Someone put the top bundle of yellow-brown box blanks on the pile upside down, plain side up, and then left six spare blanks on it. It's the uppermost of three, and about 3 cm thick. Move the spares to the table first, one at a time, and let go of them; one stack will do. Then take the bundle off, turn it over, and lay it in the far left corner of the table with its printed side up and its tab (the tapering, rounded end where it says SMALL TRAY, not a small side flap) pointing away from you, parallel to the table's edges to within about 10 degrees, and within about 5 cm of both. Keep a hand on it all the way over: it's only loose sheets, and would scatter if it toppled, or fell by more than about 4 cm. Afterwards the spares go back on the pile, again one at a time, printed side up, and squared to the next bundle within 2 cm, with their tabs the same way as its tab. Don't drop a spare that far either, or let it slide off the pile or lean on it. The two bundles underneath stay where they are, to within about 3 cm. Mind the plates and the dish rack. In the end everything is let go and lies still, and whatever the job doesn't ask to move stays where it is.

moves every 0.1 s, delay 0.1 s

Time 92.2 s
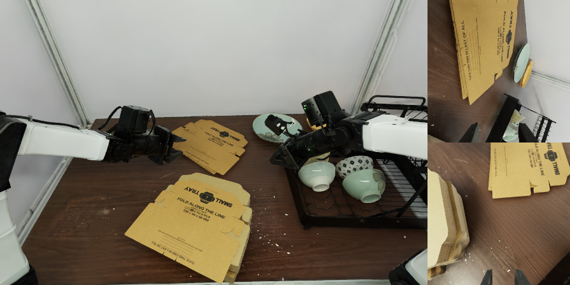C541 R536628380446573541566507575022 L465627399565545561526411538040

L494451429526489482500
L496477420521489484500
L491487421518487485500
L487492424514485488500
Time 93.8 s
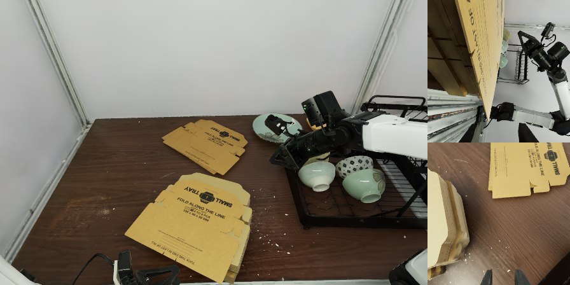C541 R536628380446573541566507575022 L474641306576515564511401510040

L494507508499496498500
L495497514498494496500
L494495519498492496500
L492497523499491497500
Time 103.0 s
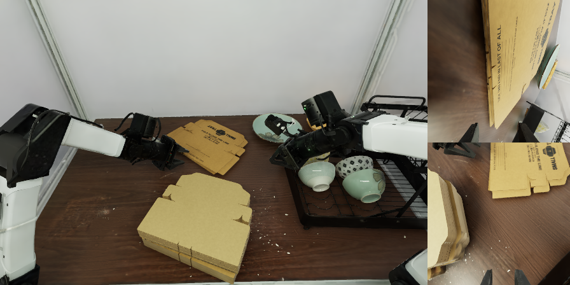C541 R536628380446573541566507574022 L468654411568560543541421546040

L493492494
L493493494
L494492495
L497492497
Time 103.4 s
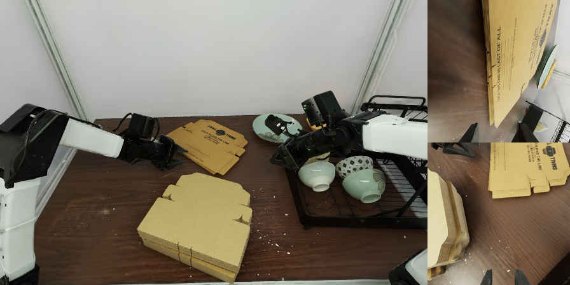C541 R536628380446573541566507574022 L466653410567560543540421546040

L499496498
L500501497
L499505497
L499506497
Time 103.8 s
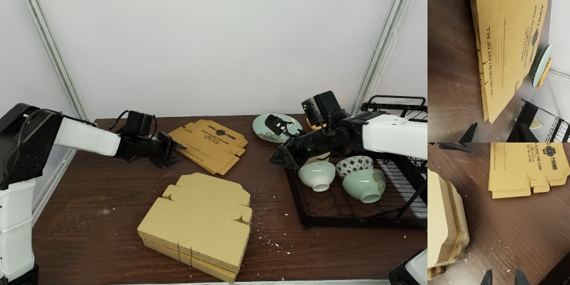C541 R536628380446573541566507574022 L466650410568559544539420546040

L499505498
L500504499
L500503499
L500503499
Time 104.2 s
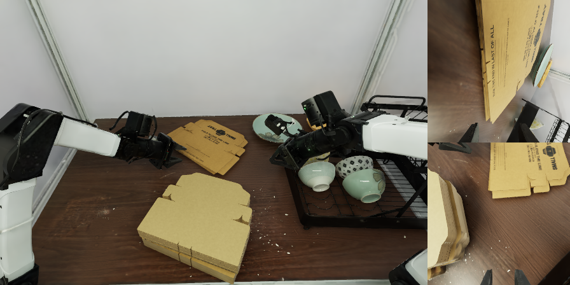C541 R536628380446573541566507574022 L466651410568559543539421547040

L500502500
hold
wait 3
L497488497504504503500
L493474494508507505500
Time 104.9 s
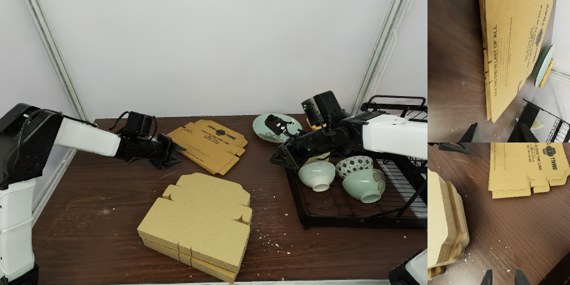C541 R536628380446573541566507574022 L466651409568560543540421547040

L487447493524514512500
L483420494539521516500
L485410487554524521500
L488414481563525526500
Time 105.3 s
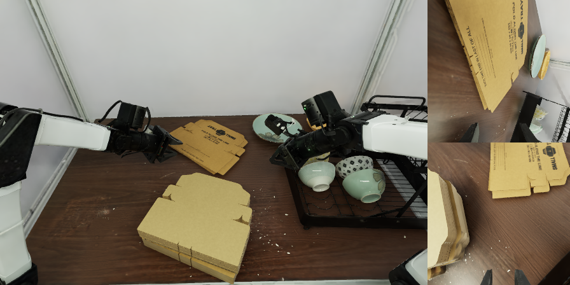C541 R536628380446573541566507574022 L462633407569555548553417519040

L495447465561523530500
L503470458558520531500
L511486451555519532506
L513490451555517532506
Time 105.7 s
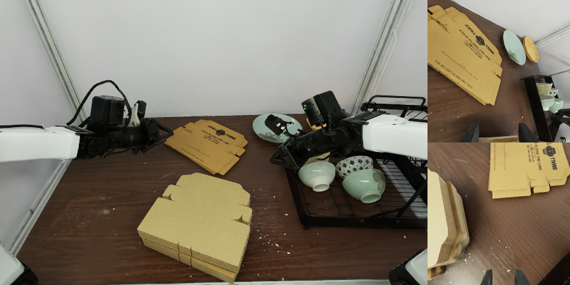C541 R536628380446573541566507574022 L461622392568546557570437466042

L510486457556514532506
L508482460557512532500
L506481462556510532500
L505481463556508532500
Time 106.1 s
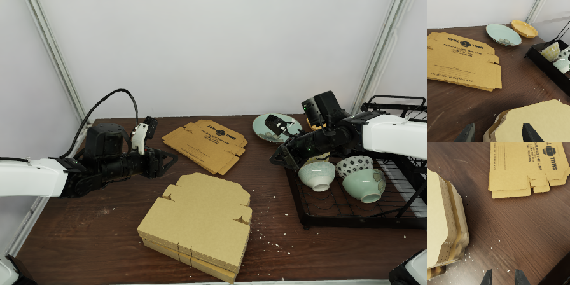C541 R536628380446573541566507574022 L464623374567539563572483433047

L504482463555506533505
L503483463554504534505
L502483461552502534505
L501483461551500535500
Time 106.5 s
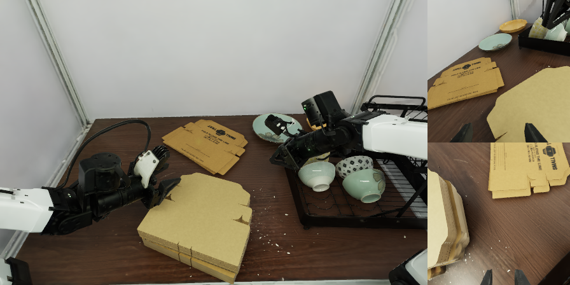C541 R536628380446573541566507574022 L468623358566529569558538428052

L500487459549499536500
L499492457547498538500
R488508503500498500500 L498495454544497538506
R476516506499497499500 L498496451542497538506
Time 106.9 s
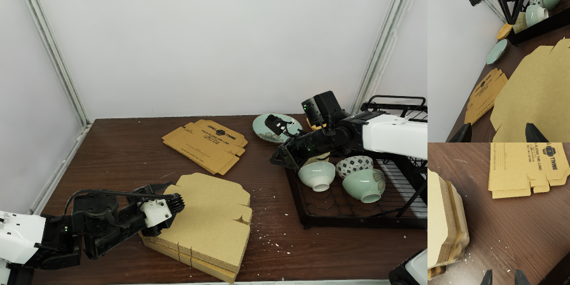C541 R536628380446573541566507574022 L472623340565521573530582451055

R463526511499494498500 L511484438535500522507
R454530513499492498500 L523475426527505509500
R451528514500490498500 L526501436519506503500
R451526515501490499500 L525524453513505501500
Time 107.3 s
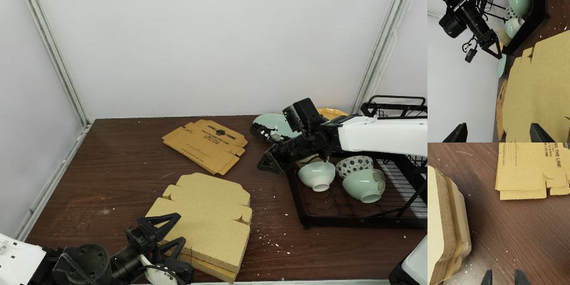C541 R524639383445577533561509579022 L479622315572512568506597476062

R450520507501490499500 L514548483509499504500
R449517498501490499500 L505558500506496506500
R457510488502491499500 L497546506504496504500
R465503484502493499500 L494538508503496504500
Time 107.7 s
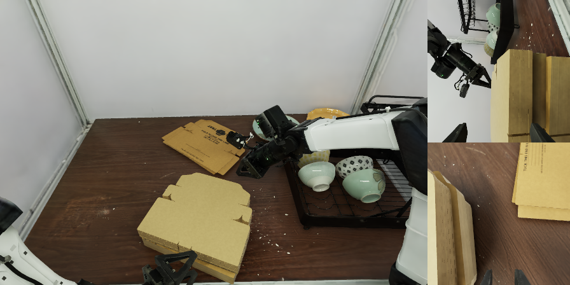C541 R509646383443578527552509585022 L483643311571516568492599485062

R481500489502497499500 L494519507502496501500
R490499496 L496506506501496498500
R497500501 L497498505501496497500
R498501502 L497498505501497498500
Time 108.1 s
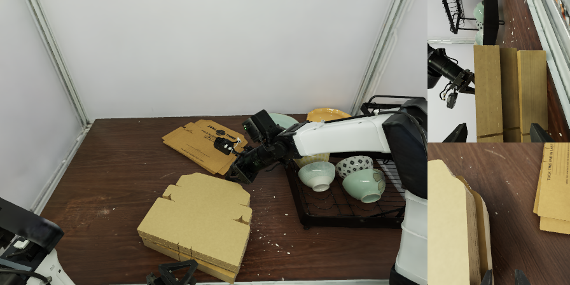C541 R505645380443578526549507587022 L482647311571517569490598486062

R498501501 L496500505501497499500
R498501501 L496501505501497499500
R497501501 L496501504501497499500
R497500500 L496502503
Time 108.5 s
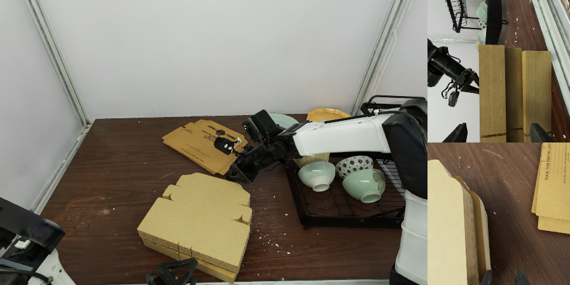C541 R505645381443578527550507586022 L482647312570516570492599486062

R498501500 L497501502
hold
hold
hold
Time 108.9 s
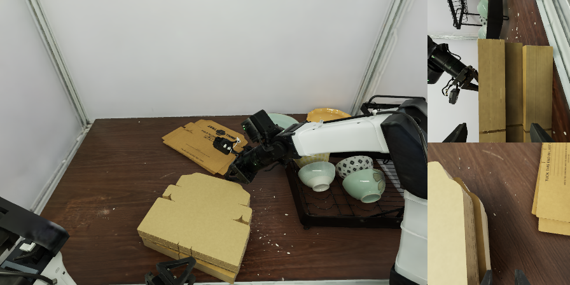C541 R504645381443578527550507586022 L481647313569515571492599486062

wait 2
R496500495499498500500
R492500490499497500500
R489500486499496500500
R487500483499495500500
R487501482499495500500
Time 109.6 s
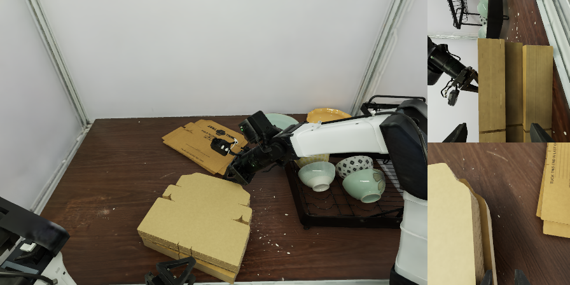C541 R503645380443578527549506587022 L481647313569515571492599486062

R485502478498493500500
R486502478497493501500
R489503478496493501500
R490504478495493501500
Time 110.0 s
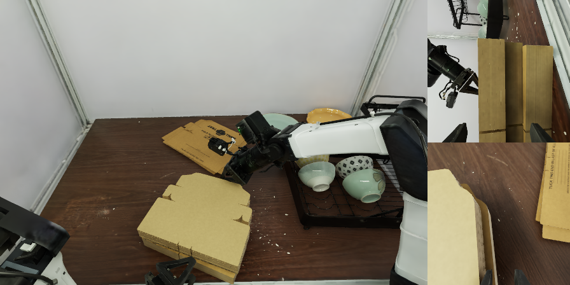C541 R501644380443577529549503587022 L481647313569515571492599486062

R491505478495493501500
R491505478495494501500
R491505478495494501500
R492505478495494500500
R493506478494494500500
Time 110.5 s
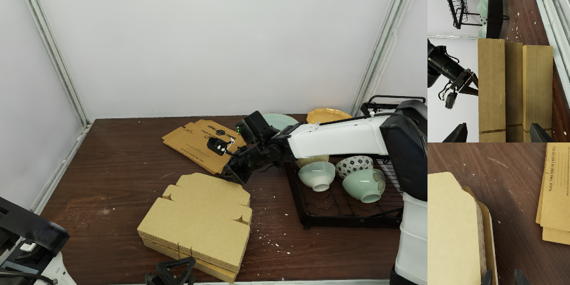C541 R500644380443576530549502587022 L481647313569515571492599486062

R494506479494494500500
R494506479494494500500
R494506479494494500500
R494506479494494500500
R494506479494494500500
R494506479494494500500
R494506479494494500500
R494506479494494500500
R500500500500500500500
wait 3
R498505496496498500500
R496509494492497501500
R492510485490494501500
R491512476488492501500
R492513467487490500500
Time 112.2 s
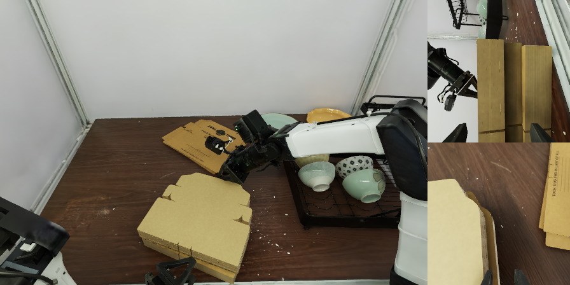C541 R498644380441576528547504588022 L481647313569515571492599487062

R490514457485488500500
R488514452486487500500
R485514448486486500500
R487514449486486500500
R490515451486487499500
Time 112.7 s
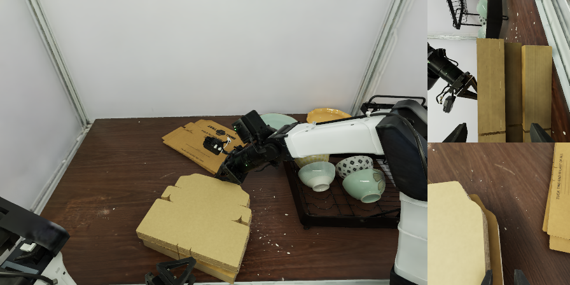C541 R496643378439575527545505589022 L481647313569515571492599487062

R495517455485489498500
R498518459485490498500
R505516475490495496500
R510515490495500495500
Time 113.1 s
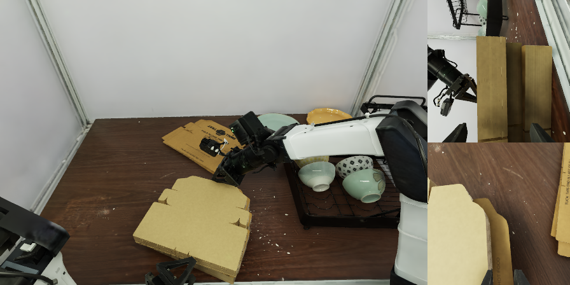C541 R495643377438574526543505590022 L481647313569515571492599487062

R510515490494500495500
R509515489494499496500
R509515489494499495500
R509515489494499495500
R509515489494499496500
R509515489494499496500
R509514489494499496500
R509514489494499496500
R509514489494499496500
R508513490495499496500
R508513490495499496500
R508513490495499496500
R508513490495499496500
R508513490495499496500
R508513490495499496500
R508513490495499496500
R508513490495499496500
R508512490495499496500
R508513490495499496500
R510512499495501496500
R512511508496503496500
R515513506496504496500
R518515505496504496500
R516513505497504496500
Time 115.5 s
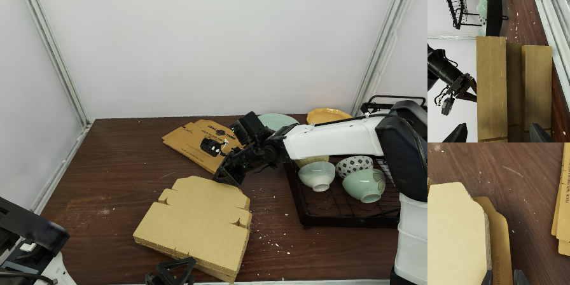C541 R495643377438574525543506590022 L481647313569515571492599487062

R516513505497504496500
R514512504498503496500
R514511504498503496500
R514512504498503495500
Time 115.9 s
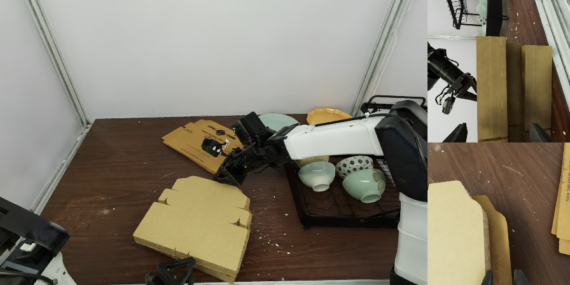C541 R496643377437574524543507590022 L481647313569515571492599487062

R514512504498504495500
R513511504498504495500
R510509503499503496500
R507506503500502497500
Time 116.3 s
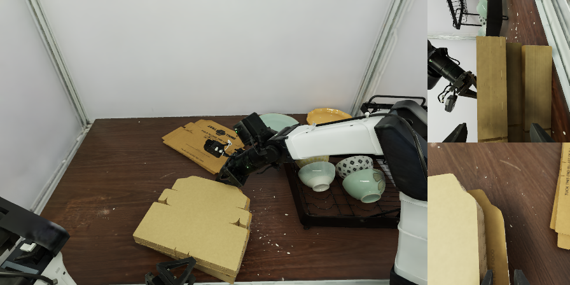C541 R498645377439576524545508589022 L481647313569515571492599487062

R504504502
R502503502
R501502502
R501502502
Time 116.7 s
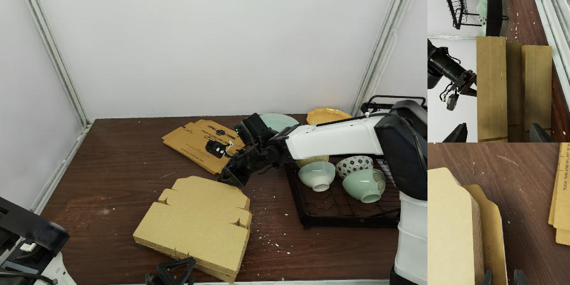C541 R499646378440577524546508588022 L481647313569515571492599487062

R501501502
R500501501
hold
hold
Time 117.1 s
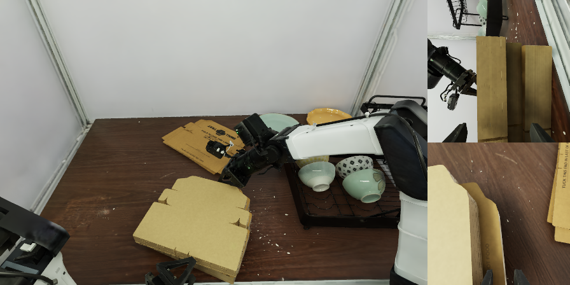C541 R500646378441577524547508588022 L481647313569515571492599487062

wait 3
R496501495500498501500
R495503489499496501500
R492504480496494501500
R488504471494491502500
